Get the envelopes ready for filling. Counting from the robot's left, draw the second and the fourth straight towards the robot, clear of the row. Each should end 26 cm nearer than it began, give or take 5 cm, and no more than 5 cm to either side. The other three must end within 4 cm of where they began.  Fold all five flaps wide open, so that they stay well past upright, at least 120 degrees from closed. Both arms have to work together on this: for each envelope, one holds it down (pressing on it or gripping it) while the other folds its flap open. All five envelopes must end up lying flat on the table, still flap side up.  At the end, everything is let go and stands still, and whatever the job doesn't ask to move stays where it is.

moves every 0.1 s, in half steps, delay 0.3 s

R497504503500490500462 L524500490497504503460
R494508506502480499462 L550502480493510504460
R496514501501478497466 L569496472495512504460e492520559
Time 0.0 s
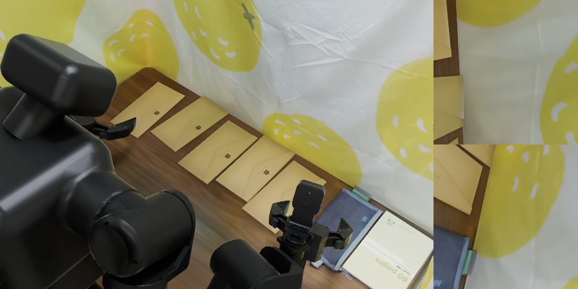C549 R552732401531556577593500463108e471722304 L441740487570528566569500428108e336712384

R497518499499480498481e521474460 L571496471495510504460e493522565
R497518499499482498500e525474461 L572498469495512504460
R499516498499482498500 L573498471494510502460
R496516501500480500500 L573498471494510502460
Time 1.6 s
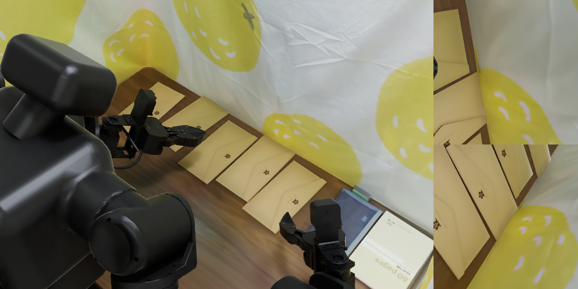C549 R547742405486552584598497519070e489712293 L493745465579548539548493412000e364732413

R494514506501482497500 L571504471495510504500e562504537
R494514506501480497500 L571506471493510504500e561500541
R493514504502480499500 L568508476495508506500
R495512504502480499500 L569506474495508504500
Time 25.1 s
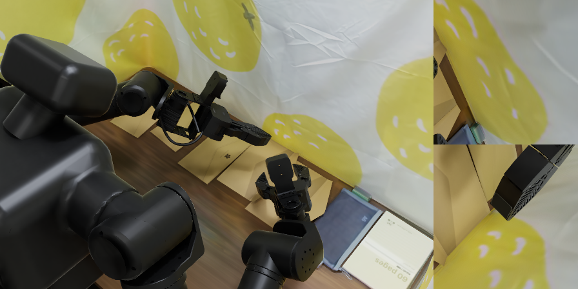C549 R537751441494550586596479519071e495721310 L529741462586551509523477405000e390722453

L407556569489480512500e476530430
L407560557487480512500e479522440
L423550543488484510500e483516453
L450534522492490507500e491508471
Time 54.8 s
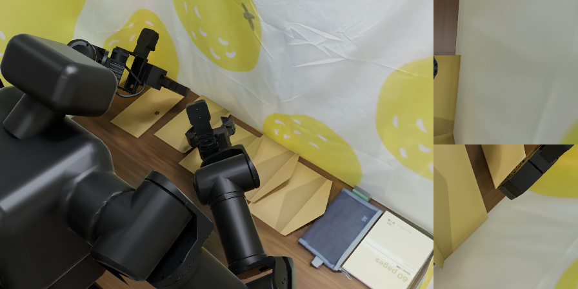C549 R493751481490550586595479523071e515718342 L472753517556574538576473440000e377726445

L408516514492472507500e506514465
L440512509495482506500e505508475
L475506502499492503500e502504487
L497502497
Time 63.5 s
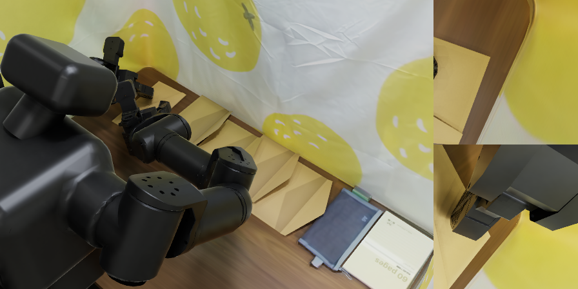C549 R450762508497552585596478517071e504703390 L449764524540578549591475466000e364728436

R517500495 L494514494
R516492497 L492514494
R515486495 L492514494
R516482497 L494514494
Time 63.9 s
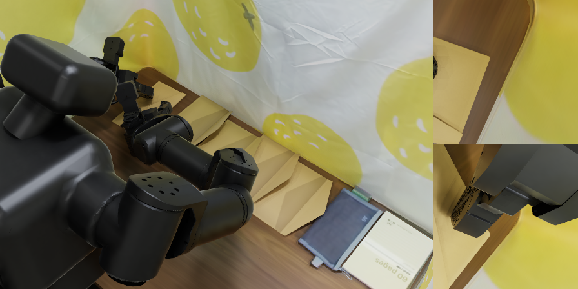C549 R451762508496552585596478517071e505703390 L449764524540578549591475466000e364728436

R518478496 L494514494
R518472498 L492514494
R524474497 L492514494
R527478493 L492514494
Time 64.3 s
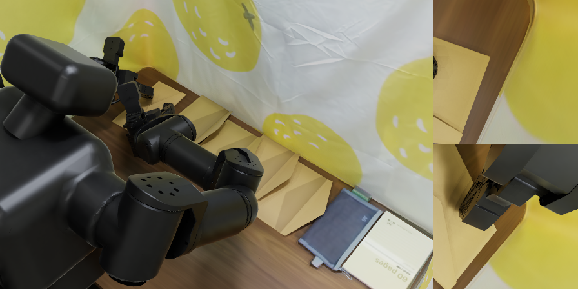C549 R453761506497554584596478518071e508702389 L449764524540578549591475466000e364728436

R531480492e522500483 L492514494
R531480490 L491514497
R532486488 L489514497
R529486487 L491514497
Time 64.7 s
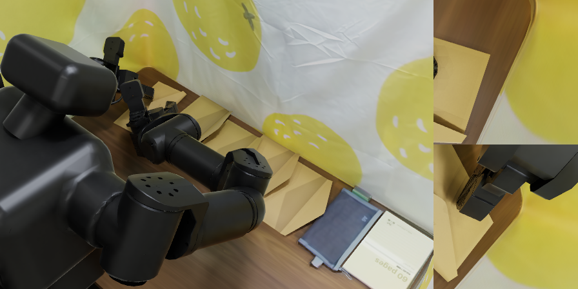C549 R456758504496553585596478518071e512701386 L449764523540578549590474466000e364728436

R528490489 L491514497
R524494490 L489514497
R518496492 L492508501
R518498492 L495502504
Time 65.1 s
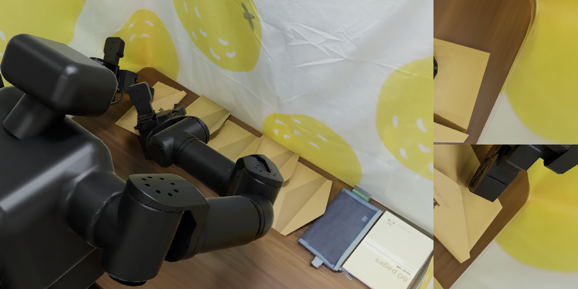C549 R462758500498554584596477517071e516701382 L449764523540578549590474466000e365728436

R515482493 L495498504
R513464496 L495496504
R499454496503498501500 L494486502
R487454493503496503500 L496476501
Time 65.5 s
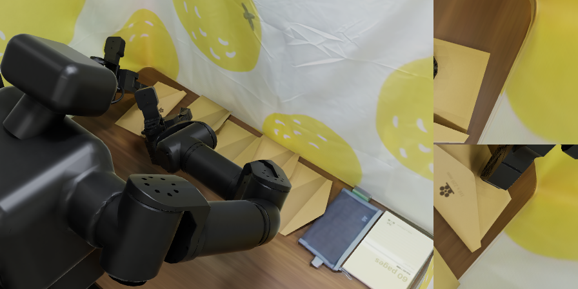C549 R466758497497554584596478518071e520700379 L449764524539579548591476466000e365728437

R483468493503494503500 L499472504
R491478497 L501476504
R491484499503496501500 L499480503
R491484499 L499482503
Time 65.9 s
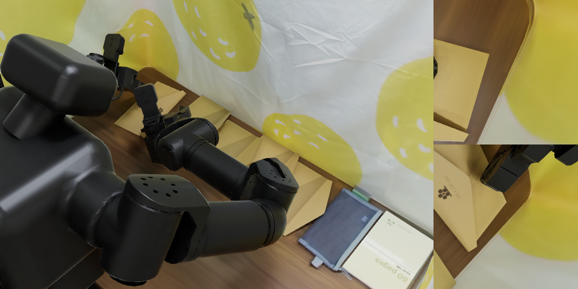C549 R464753494494554584596478520071e522699378 L448760524538579548591476466000e366728438

R493486498501498502500 L499482504
R491486499501498502500 L501482502
R494484502 L501486502e494496508
R499486504 L499492503e492496507
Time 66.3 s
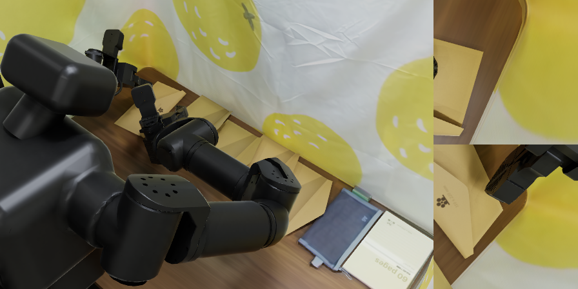C549 R462753493492554584595479523071e523698378 L448758524538579548591476466000e366728439

R502488506 L497496503
R502488506
R502488506
R504488505
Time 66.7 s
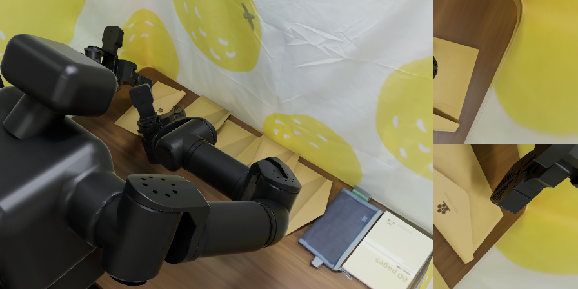C549 R461753492491554584595479523071e523698378 L449756524539579548591476466000e366727440

R504490505
R501492504
R499496503
hold
hold
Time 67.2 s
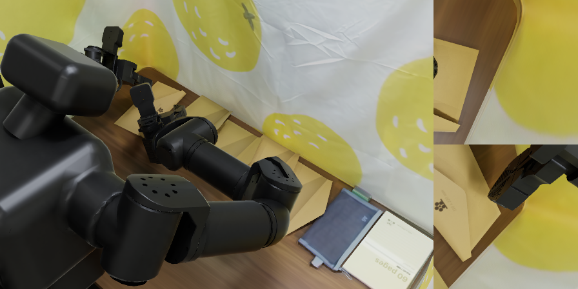C549 R461751493492554584595479523071e523698378 L449756524538579548591476466000e366727440

hold
R476502518 L503512501505500496500
R451504537502502499500 L506526505508500493500
R448504533 L505530496506502494500
R463524537500504500500 L503522495505502494500
R478540549499506498500 L501518497506500494500
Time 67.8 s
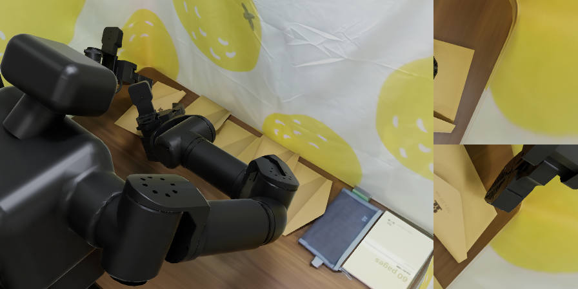C549 R457751497492553585595479522071e519699381 L449758525540576551591475466000e364727438

R477544547497506499500 L501516497505500496500
R487544531 L499526490
R496546520499504498500 L495530491
R510540505 L496524493
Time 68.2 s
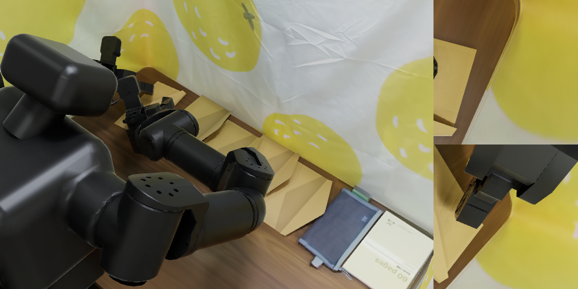C549 R451756506496553585596478518071e510701388 L450762525543572554589473464000e361728434

R509528495 L496516495
R517514495 L496514495
R519510494 L496514493
R513502494 L496514493
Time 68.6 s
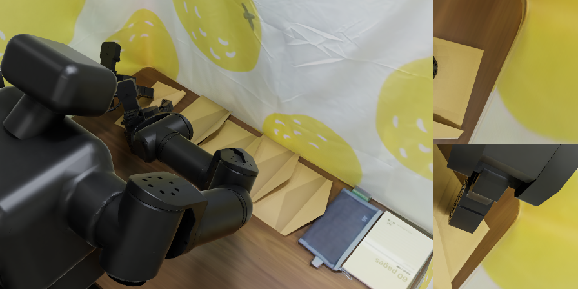C549 R452762509497552585596478517071e505703390 L450763524544571555589472464000e360728432

R508494493 L496514493
R508490493 L496514495
R511486494 L496514495
R517486493 L496514495
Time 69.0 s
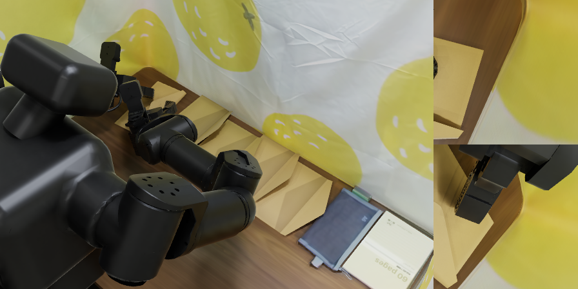C549 R454762508497553585596478517071e507703389 L450763524544571555589472464000e360728432

R518486490 L496514495
R522488489 L496514495
R524492488 L496514495
R527494487 L496514495
